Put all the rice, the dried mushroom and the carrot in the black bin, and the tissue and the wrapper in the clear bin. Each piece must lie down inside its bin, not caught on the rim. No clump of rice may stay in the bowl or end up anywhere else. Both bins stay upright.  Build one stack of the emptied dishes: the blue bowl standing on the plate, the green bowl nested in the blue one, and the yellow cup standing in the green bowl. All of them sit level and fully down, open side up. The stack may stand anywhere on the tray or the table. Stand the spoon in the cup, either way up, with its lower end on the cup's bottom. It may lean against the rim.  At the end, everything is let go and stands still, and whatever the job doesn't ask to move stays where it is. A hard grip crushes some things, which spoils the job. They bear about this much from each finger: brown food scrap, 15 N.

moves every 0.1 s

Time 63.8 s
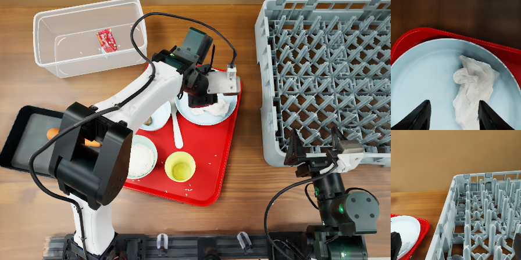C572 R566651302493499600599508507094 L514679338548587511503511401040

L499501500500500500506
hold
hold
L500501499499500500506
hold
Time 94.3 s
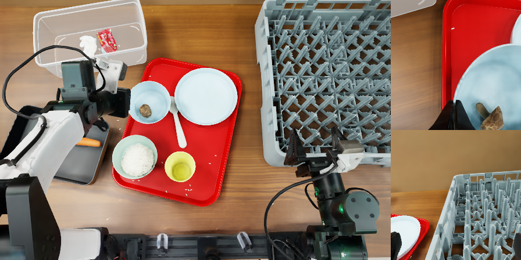C572 R566651302493499600599508507094 L453677332535577553593476473003

L474487493
L464480492
L473481499504501501497
L474483498504502501497
L471485494503503500497
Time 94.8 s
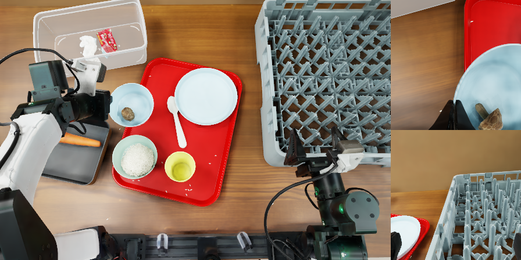C572 R566651302493499600599508507094 L441672327534578552594475475003

L463484492502502500497
L473485497504503501497
L474486498503505504497
L470489493500506507497
L460489492500506510497
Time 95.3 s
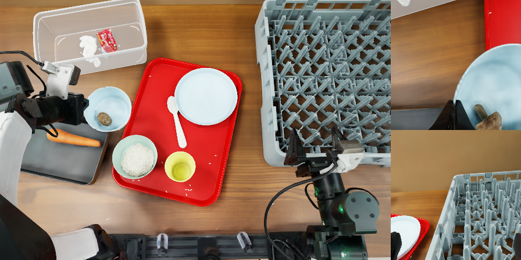C572 R566651302493499600599508507094 L427667323533580551594478474003

L470494497501505509497
L469499496499505510497
L465504491496505511497
L454504489495505513497
L464506493496504511497
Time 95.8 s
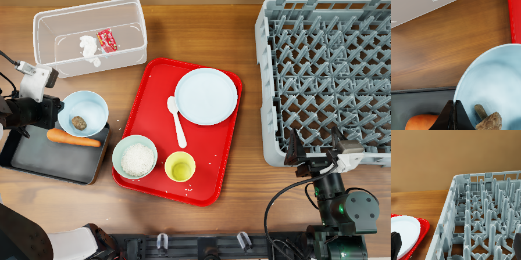C572 R566651302493499600599508507094 L414663320526583549595489470003

L464507492495505511497
L462507490494505511497
L453507488494505513497
L464507491495504511497
L464507490494504510497
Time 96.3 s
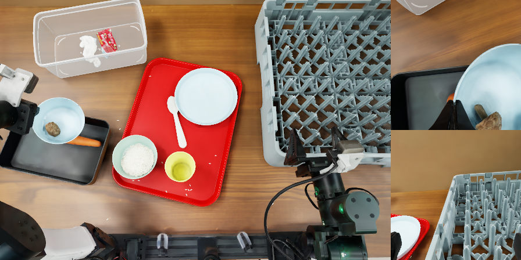C572 R566651302493499600599508507094 L400661316517588545594500465003

L461507488493505510497
L453507486493504512497
L464508489494504510497
L465509488493504510497
L462508487493504510497
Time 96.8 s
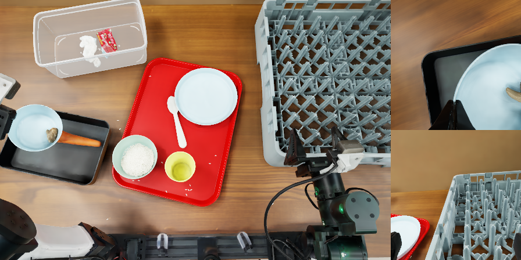C572 R566651302493499600599508507094 L387660313507591541591510461003

L454508484492504511497
L465509487493503509497
L467510487492504512497
L466510486492504516497
L472511489493503522497
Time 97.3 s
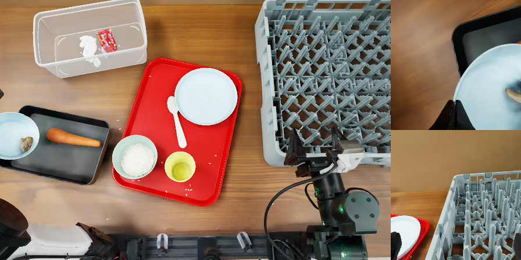C572 R566651302493499600599508507094 L373659310492592538586525456003

L486514490493501524497
L505517487491499524497
L513513489492498524497
L514512489493497525497
L513514487493495525497
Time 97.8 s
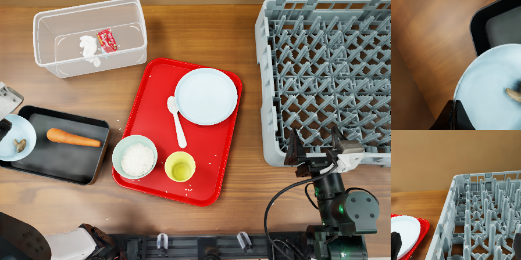C572 R566651302493499600599508507094 L376660310463584539571553453003

L514515486492494525497
L514515486493493525497
L514513485493492526497
L513511484494492526497
L512508483494491527497
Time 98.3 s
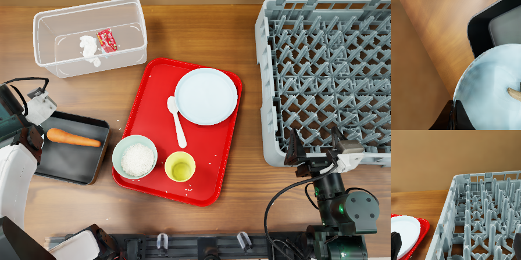C572 R566651302493499600599508507094 L386662311437567540549574453003

L512505482494491528497
L512502481493491528497
L511501480493491528497
L504501480492491521497
L503505479490491518497
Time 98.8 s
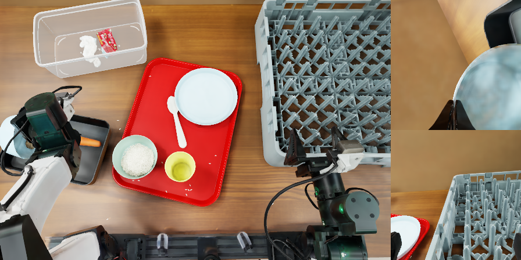C572 R566651302493499600599508507094 L393659311419542540524587456003

L504508482491492517497
L507509484492493516497
L505512483490493513497
L504511483490493512497
L505510484491493512497
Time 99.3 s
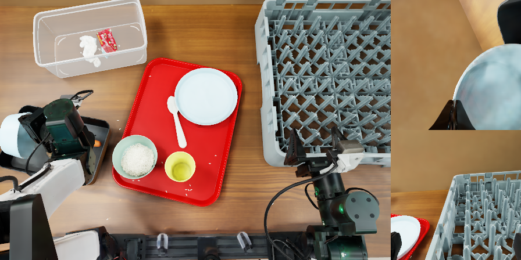C572 R566651302493499600599508507094 L397657311412527538509590457003

L506510485491494513497
L505512484490494511497
L503514483488494508497
L501513484490494504497
L500511486492495503497
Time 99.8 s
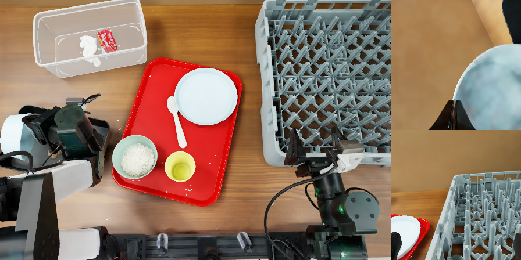C572 R566651302493499600599508507094 L399657310408518536500589455003

L499511488494496502497
L500511489495496501497
L500512489495496501497
L500509491496497500497
L499506494
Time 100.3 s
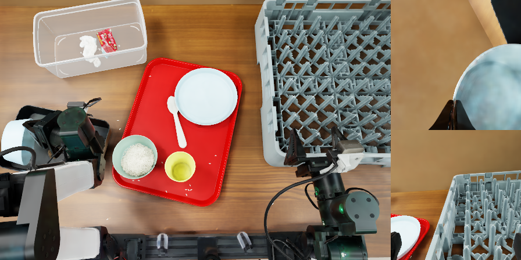C572 R566651302493499600599508507094 L399659308407519532500587450003

L500502497
hold
hold
hold
hold
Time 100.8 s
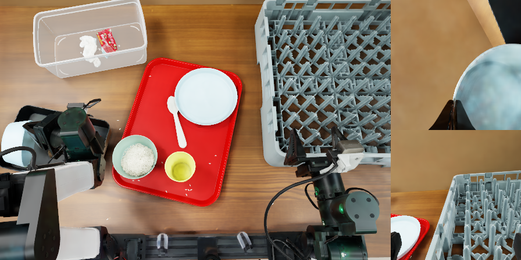C572 R566651302493499600599508507094 L399660307407519531501587450003

hold
hold
hold
L501493501501500497497
L502486501501500494497
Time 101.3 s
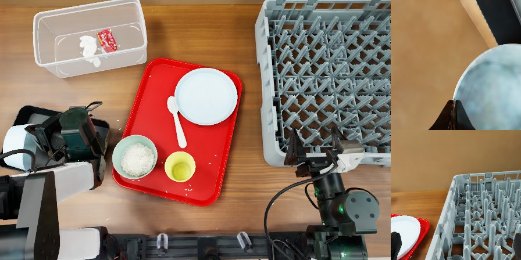C572 R566651302493499600599508507094 L399662306407524529503582443003

L504473507507500491497
L506464516514500489497
L512465520516500487497
L516469520516499485497
L522470523517498483497
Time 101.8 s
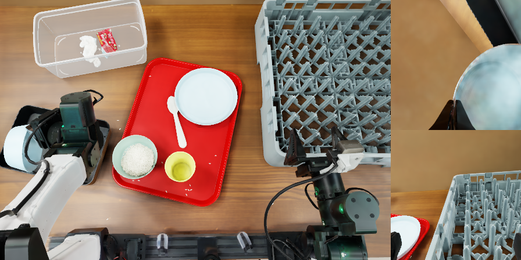C572 R566651302493499600599508507094 L403656306412539526515576437003

L526471526519497481497
L532474529520496479497
L537480530519496477497
L530487526516496480497
L532490526515495480497
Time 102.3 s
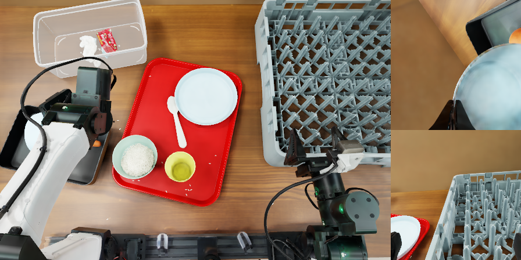C572 R566651302493499600599508507094 L415650312422557527534575443003

L535491525512496479497
L534491525511497480497
L536491525510496479497
L539492525508497478497
L536494524507497480497
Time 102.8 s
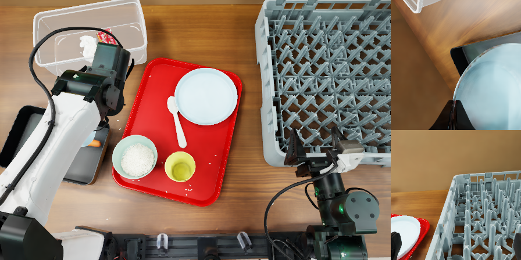C572 R566651302493499600599508507094 L428648319436572528552567448003

L538494524507497479497
L540495523505497478497
L537495522505498480497
L539498522505498479497
L541500521504498478497
